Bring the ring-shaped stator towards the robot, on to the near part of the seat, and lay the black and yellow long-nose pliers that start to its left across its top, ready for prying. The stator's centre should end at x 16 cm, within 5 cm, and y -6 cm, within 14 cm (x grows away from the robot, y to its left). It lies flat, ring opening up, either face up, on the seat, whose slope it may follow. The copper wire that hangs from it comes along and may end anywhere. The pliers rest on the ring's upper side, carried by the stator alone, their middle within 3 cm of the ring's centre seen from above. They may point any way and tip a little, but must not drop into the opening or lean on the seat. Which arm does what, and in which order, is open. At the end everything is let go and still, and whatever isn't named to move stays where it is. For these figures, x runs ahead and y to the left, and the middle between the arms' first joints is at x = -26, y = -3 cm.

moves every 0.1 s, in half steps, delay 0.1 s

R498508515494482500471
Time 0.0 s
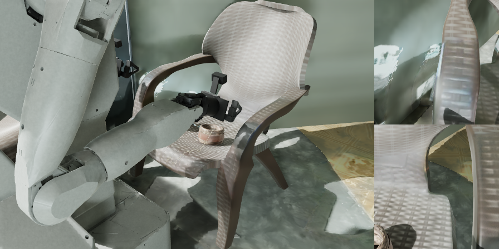C530 R534637510563535569574499433089e424627396 L442636596562534571575500434089e342628472

R492512527493474501471 L506496500
R496516534489466497483 L506496500
R499512531492470497500 L503496500
R497516535490464498500 L503498500
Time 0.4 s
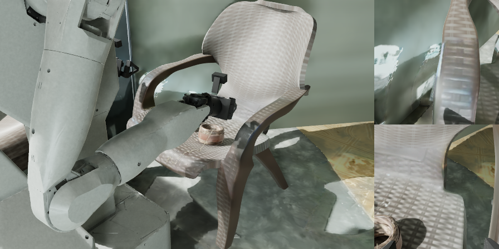C530 R533638514551538577585495447058e434628392 L442636596562534571575500434089e342628472

R496514531492468500500
R493516536489464499500
R497512530490470498500
R493516536486464497500
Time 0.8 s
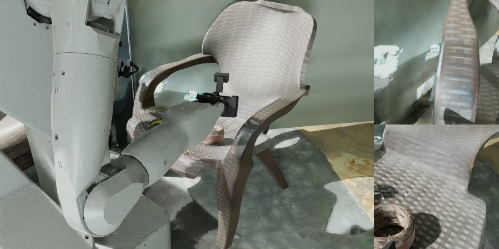C530 R533641520532543584594492468058e451627387 L442636596562534571575500434089e342628472

R497512530487470495500
R495516537485464495500
R502512528486472497500
R501514534482466495500
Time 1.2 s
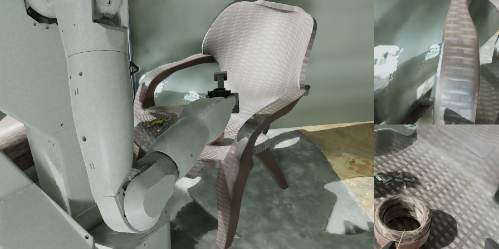C530 R531644526513550586599488492058e469625386 L442636596562534571575500434089e342628472

R500510527486472494500
R500512533483468494500
R503512527483474494500
R499514531482470492500
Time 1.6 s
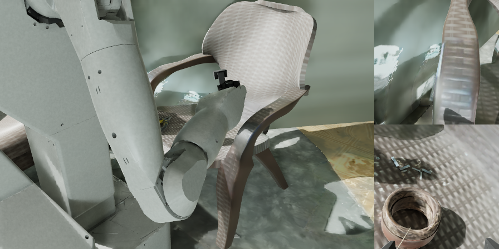C530 R530647532497559581598485514058e487622389 L442636596562534571575500434089e342628472

R504508529485472492500
R506506533485472492500
R507508531483472494500
R501508534482474492500
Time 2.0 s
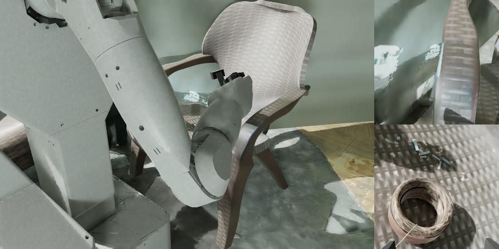C530 R529650536484569570592484536058e501618396 L442636596562534571575500434089e342628472

R508504533479476489500
R504504534479478489500
R504506534478476490500
R503506536481476491500
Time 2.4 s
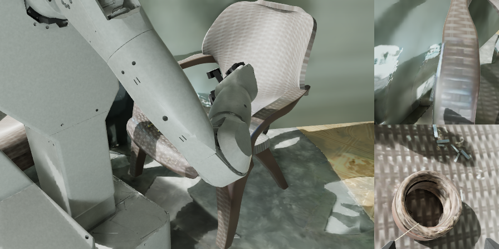C530 R528653541477580556583486554058e513614406 L442636596562534571575500434089e342628472

R507504537476476489500
R504504537478476490500
R502504541476474489500
R502506544476478489500
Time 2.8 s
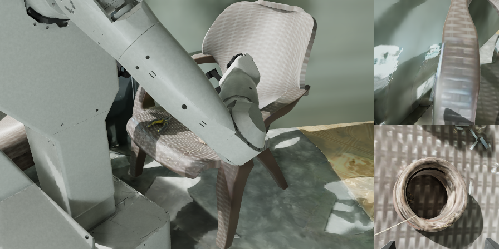C530 R530656544475590537572491569058e523609418 L442636596562534571575500434089e342628472

R495504548475478488500
R493508561464472484500
R494512568454468480500
R495516580445464475500e519444696
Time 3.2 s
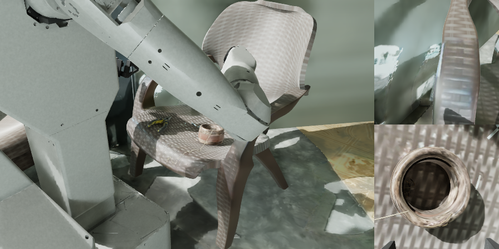C530 R530660550479597514561502579058e528605435 L442636596562534571575500434089e342628472

R494514579447466475500e511438690
R494510576449468476500e504434683
R499500561463478480500e501446640
R502492547477486486500e500460598
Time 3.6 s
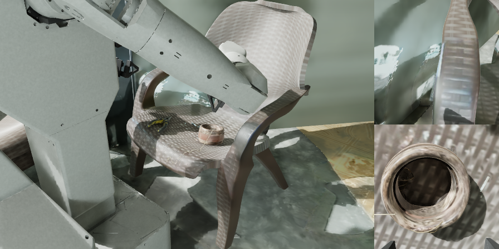C530 R529665557487598488550517585059e530599454 L442636596562534571575500434089e342628472

R501484534490492492500e499476555
R498488518
R498498504
R494508497
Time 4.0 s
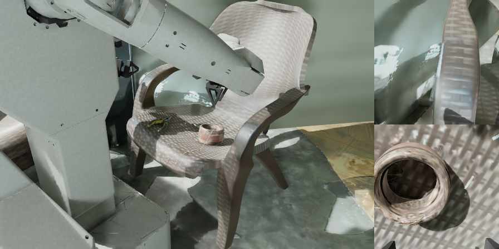C530 R529661564493598483546519587059e530594466 L442636596562534571575500434089e342628472

R493508498
R492504500
R496502501
hold
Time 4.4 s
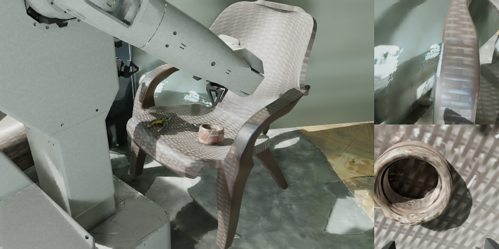C530 R529662563493598482546520587059e530595466 L442636596562534571575500434089e342628472

hold
R501526499
R503552497497500497500
R500580492
R489592491494500500500e476516519
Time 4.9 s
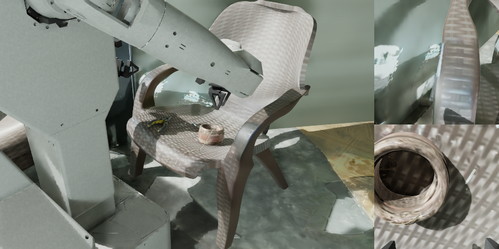C530 R532668562494598481547520586059e529596466 L442636596562534571575500434089e342628472

R485588492e479514516
R492576491
R496560496
R492558488
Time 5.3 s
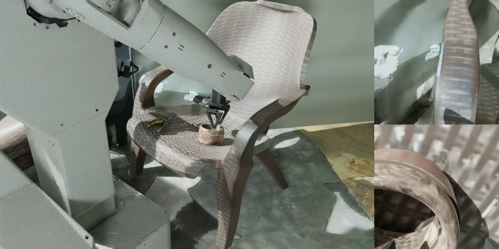C530 R529686558494597477547523586059e524600468 L442636596562534571575500434089e342628472

R492542491
R493530495
R494516500
R494506503
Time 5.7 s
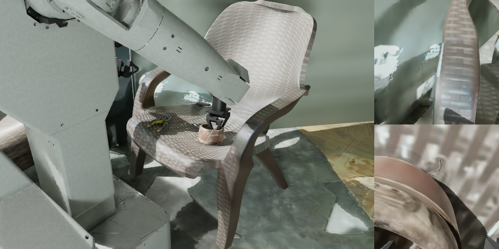C530 R530693557495597478547522585059e522602468 L442636596562534571575500434089e342628472

R496500504
R496500504
hold
hold
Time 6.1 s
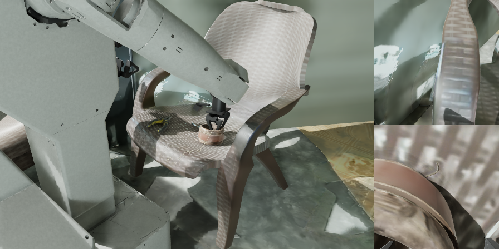C530 R530693558495597478547522586059e522602469 L442636596562534571575500434089e342628472

hold
hold
R500500500500500500460
R500500500500500500460
R500500500500500500460
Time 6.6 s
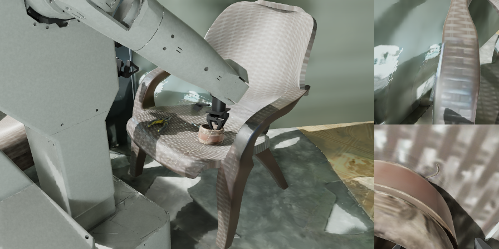C530 R529693558494597478547522586035e522602469 L442636596562534571575500434089e342628472

R501500501501500499475
R501498499499500499481
R501500499499500499481
R503498500500500500481
